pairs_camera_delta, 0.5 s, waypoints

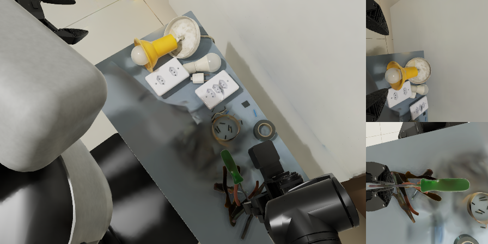R 170 208 845, -16 24 96, 91 -34 24, 4. L -250 -264 846, 73 -14 67, 42 87 -28, 92. Camera 971, 0 -30 -95

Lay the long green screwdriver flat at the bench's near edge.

R: position x=-29 y=-39 z=+8 rotation rx=+2.3 ry=-8.9 rz=-32.5 grip=-4
